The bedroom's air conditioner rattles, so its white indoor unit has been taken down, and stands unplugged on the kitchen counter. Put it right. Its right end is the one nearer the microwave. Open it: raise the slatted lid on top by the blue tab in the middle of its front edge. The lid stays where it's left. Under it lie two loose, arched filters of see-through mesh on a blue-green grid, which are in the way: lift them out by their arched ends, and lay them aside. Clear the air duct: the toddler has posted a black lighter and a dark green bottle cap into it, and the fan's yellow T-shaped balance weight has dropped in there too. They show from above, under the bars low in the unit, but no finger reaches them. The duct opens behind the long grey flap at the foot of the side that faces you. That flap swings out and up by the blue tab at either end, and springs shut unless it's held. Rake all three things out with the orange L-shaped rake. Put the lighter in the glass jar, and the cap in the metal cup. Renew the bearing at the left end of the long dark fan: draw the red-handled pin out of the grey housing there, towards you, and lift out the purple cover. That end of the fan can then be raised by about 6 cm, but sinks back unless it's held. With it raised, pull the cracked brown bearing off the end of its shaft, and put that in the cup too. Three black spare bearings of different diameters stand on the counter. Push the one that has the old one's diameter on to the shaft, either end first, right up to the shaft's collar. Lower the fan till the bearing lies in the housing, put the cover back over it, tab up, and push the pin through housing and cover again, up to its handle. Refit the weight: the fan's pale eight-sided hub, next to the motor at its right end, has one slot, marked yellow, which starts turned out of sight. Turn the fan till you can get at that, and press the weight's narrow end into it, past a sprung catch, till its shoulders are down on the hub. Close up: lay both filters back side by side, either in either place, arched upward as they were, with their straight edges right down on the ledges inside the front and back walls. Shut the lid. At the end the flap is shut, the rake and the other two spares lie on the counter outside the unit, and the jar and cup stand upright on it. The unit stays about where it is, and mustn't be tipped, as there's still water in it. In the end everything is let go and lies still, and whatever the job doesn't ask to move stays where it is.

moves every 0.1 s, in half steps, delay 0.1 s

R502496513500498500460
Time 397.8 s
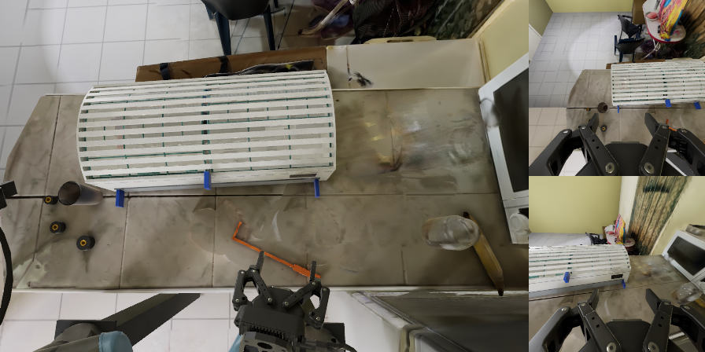C577 R503637251520557580598490483087 L386608278500588547600499501087

R502492526500498500460
R499490556501494502460
R495492574500494503460
R484506589500492503460
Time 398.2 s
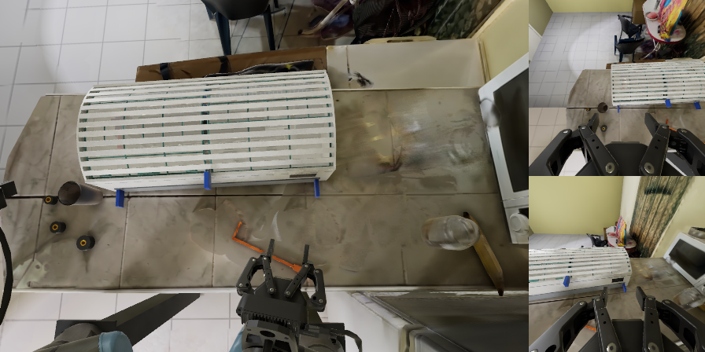C577 R503635258518556581598490485051 L386608278500588547600499501087

R475512588501492502460
R458526585502492503468
R450538584502492503483
R437552573502492503494
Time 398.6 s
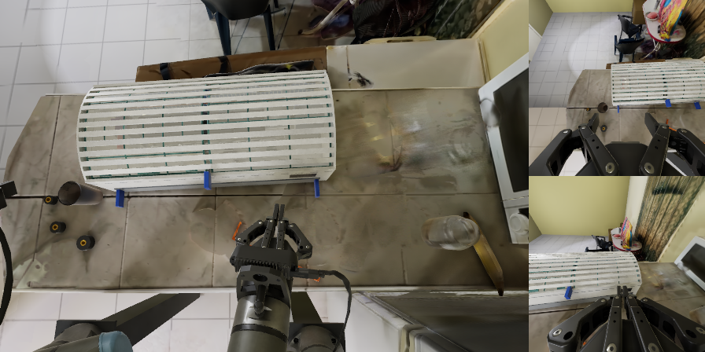C577 R498638274513556582599492490003 L386608278500588547600499501087

R430560567502492503500
R419570552502492503500
R414576546504492505500
R409584525505492504500
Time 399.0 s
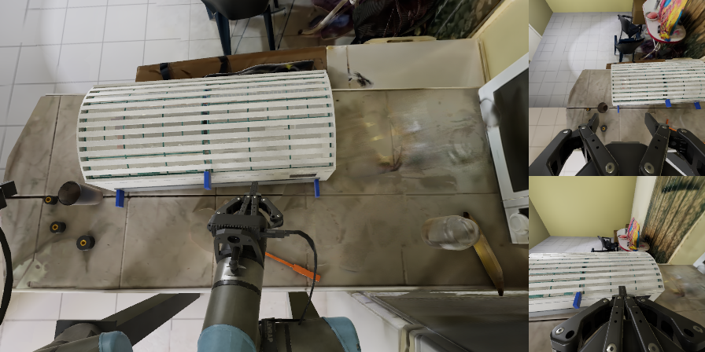C577 R485649285508554584600494495000 L386608278500588547600499501087

R406592514505492504500
R405598493505492504500
R408600483505492506500
R420588469505492506500
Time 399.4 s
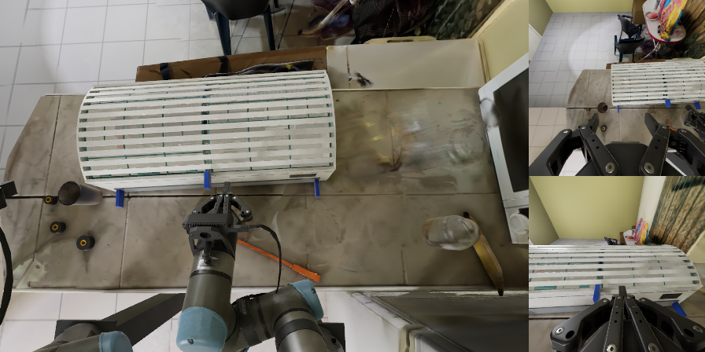C577 R468665287502551586600497500000 L386608278500588547600499501087

R433580467504492505500
R457554472504496502500
R473538480
R490514490
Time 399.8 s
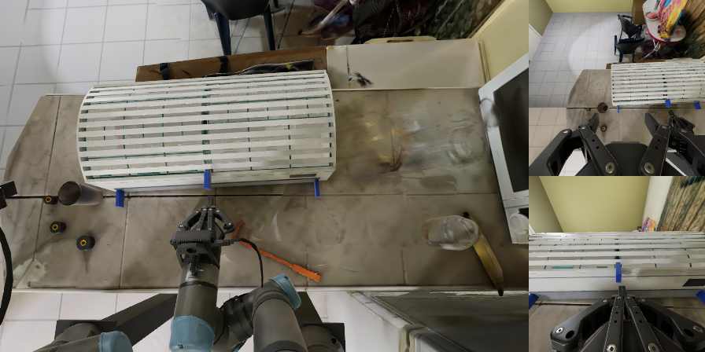C577 R457678282497549587600500504000 L386608278500588547600499501087

R495506496
hold
hold
R498508514500498500500 L492508506500500493460
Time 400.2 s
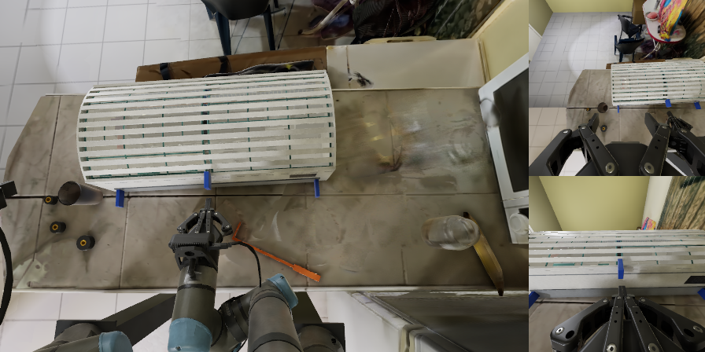C577 R456679281497549587600500503000 L386608278500588547600499501087

R497514527 L483518515498502484460
R497524547 L466546535496504464460
R498528554 L456566552494504448465
R499516543 L451590571493504433480
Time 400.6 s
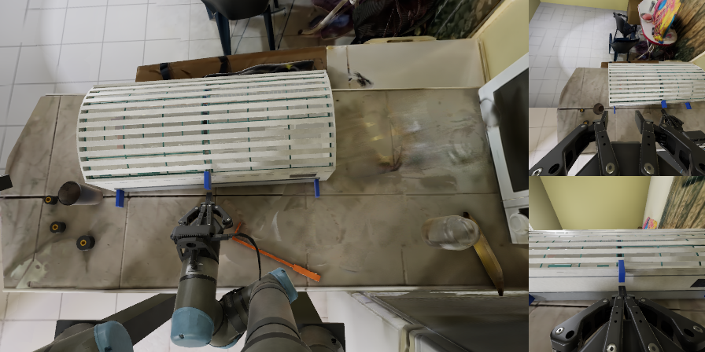C577 R455682286496549587600500504000 L382613282513588546599485500051

R499498523498500501500 L457600579491506427489
R499468506496500501500 L460608584491506424500
R498448504493500500500 L463608584491506424500
R497408510491500502500 L467608584493506423500
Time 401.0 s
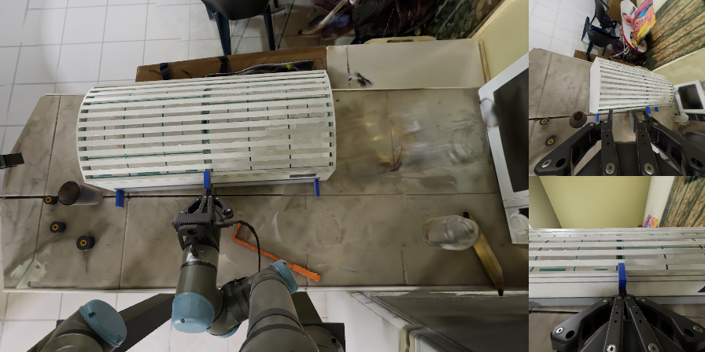C577 R455681290497551586600500504000 L374632296553575540582443498036

R499386516488500501500 L470608584493506423500
R499366526488500501500 L471606586491506424500
R499368533487500499500 L474608586491506424500
R497372547487500499500 L483600575493506433500
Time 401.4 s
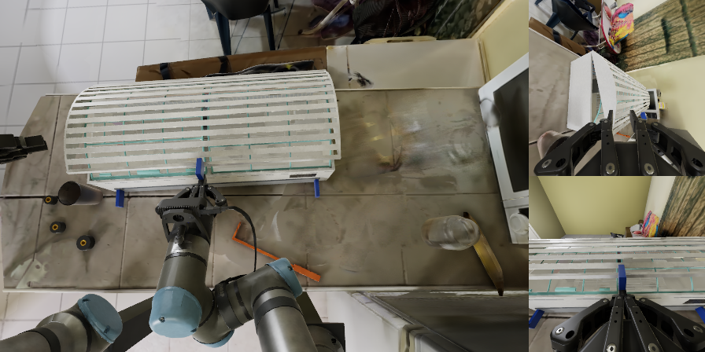C577 R455661293497557582600500504000 L369651312584542534545411500036

R497376557487500499500 L492592563495504439500
R497382567488500501500 L502564540495504459500
R497386574488500501500 L503544528497502472500
R497394584487500499500 L503518510499502488500
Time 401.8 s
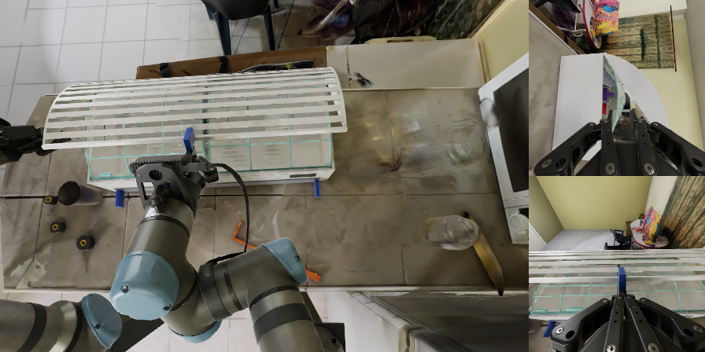C577 R455642302497563577600500504000 L367666322594513531513401502036

R496400592487500499500 L499508506
R495414601486500501500
R494420606486500501500
R494432614484500499500
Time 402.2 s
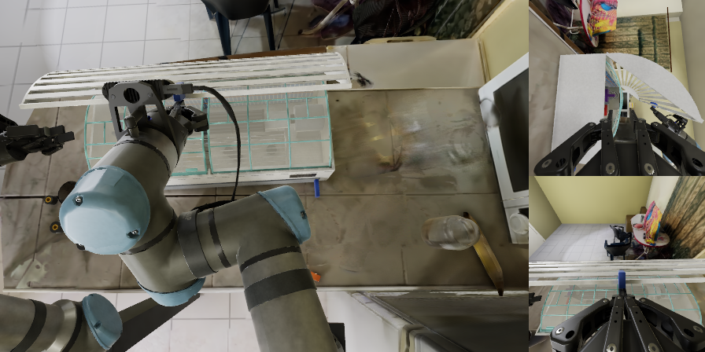C577 R454622320497571571600501504000 L368668323595509530508400503036

R495438618486498498500
R497452624487500499500
R497460627487500499500
R496476630486500501500
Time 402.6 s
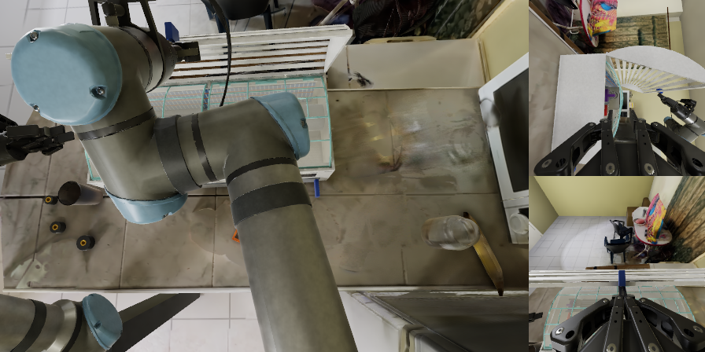C577 R453611342497577564600500504000 L368668323595509530508400503036

R494484631484500499500
R494498624487500499500
R495506615487500499500
R496508582490500500500
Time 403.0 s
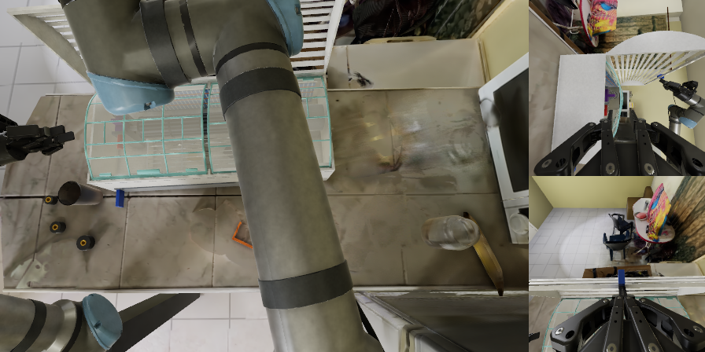C577 R452608365497582557600500504000 L368668323595509530508400503036

R499506556493500500500
R499504523
R501504512
hold
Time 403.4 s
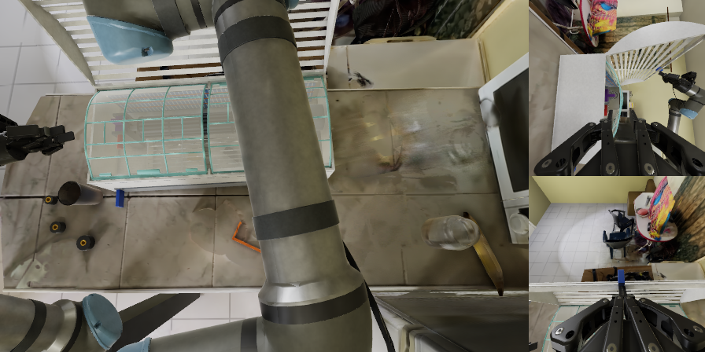C577 R452609374497584554600501504000 L368668323595509530508400503036

hold
L516502508500500497500
L532504516502500493500
L553506525504498492492
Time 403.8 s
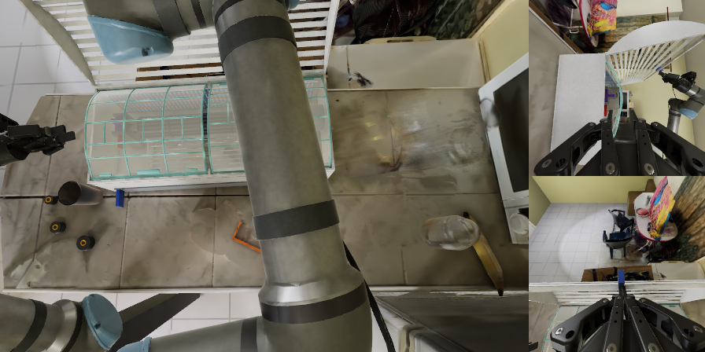C577 R452609374497584554600501504000 L369668324595508530507400503036

L563506528504498492492
L559504523502498493492
L546504516
L523500508
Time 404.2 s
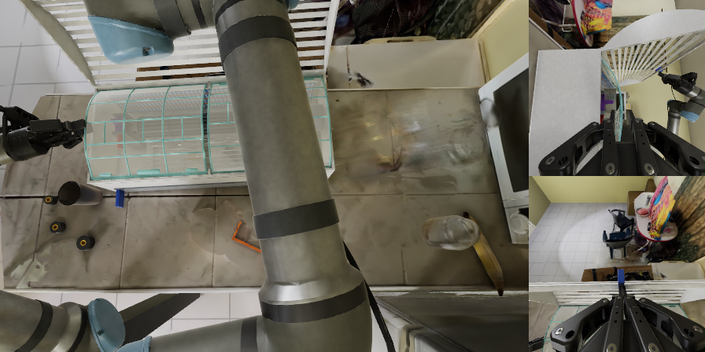C577 R452610375497584553600501504000 L380669328595502531502400501028

L510500503
L500500500500500500472
L500500500500500500472
L500500500500500500472
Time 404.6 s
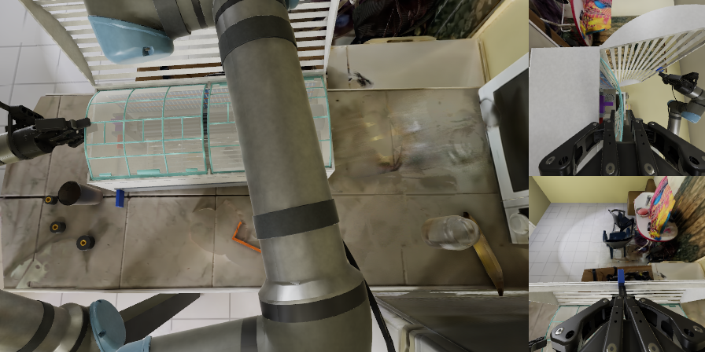C577 R452610375497584553600501504000 L382669329595502531502400500020

L500500500500500500488
L500500500500500500495
hold
R501496487 L501484502
R499494476 L501468502
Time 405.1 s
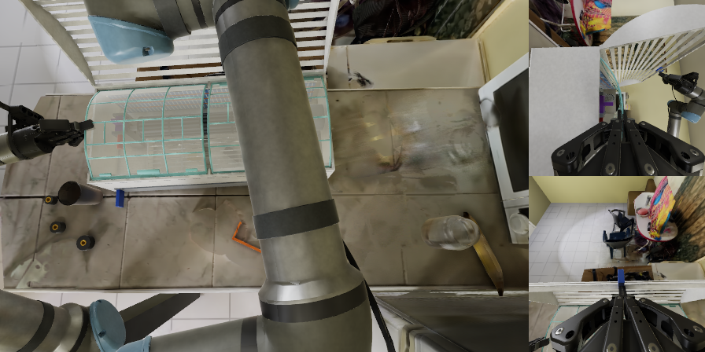C577 R452610375497584553600501504000 L382669329595502531502400500004

R502490449 L494442505500500503497
R501486434 L484428505
R502486439 L439442505501500504497
R501488457 L400468506
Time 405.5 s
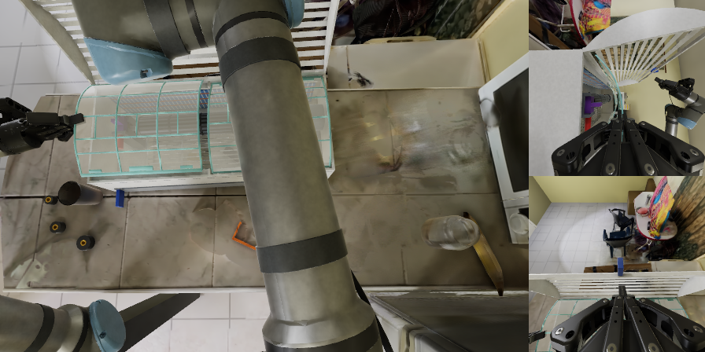C577 R452608366497584553600501504000 L380659329595503530503400501003

R502494479 L363490506
R500498490 L353494506498500501497
L345496505
L346496507500500503497
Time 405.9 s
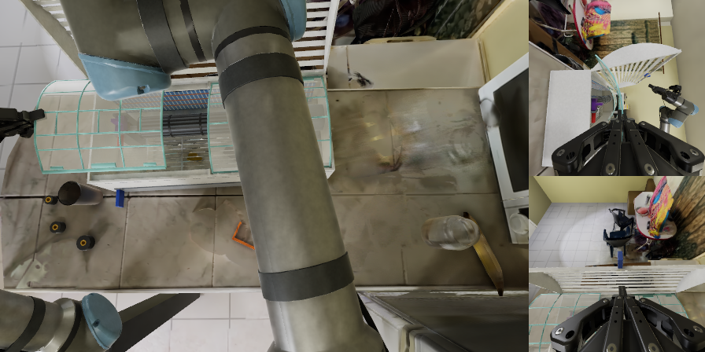C577 R452607362497584554600501504000 L356656330595505530505400501003

R501510492500500493536 L344496508
R499522486499502486536 L344496508
R498552467495504466535 L346496507500500503497
R497572455492506452523 L346496507
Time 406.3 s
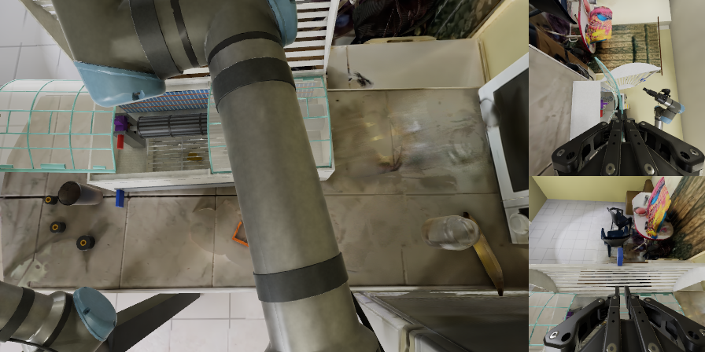C577 R452610361503585553600495503018 L328655332595506530506400501003

R496600441488508437511 L360516506
R495608436486508431500 L375536505498500501497
R495614432487510428500 L420586502500500503497
R495612432488510427500 L451618501499498506497
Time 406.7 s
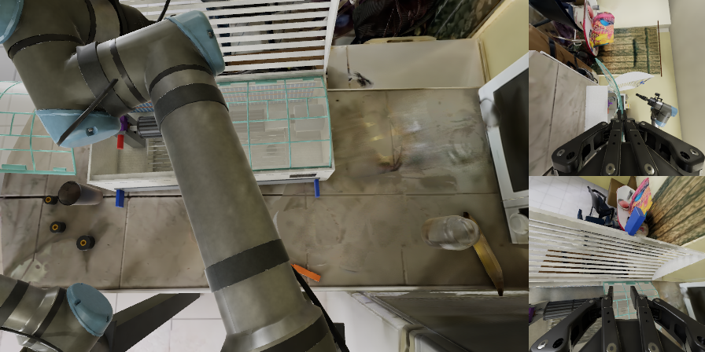C577 R452627350538580546590457500035 L304659333595507530508400501003

R495610432488510427500 L486640498
R493610433488508427500 L494636499500500503497
R493608433487508428500 L502608499
R491608434487508428500 L500582500
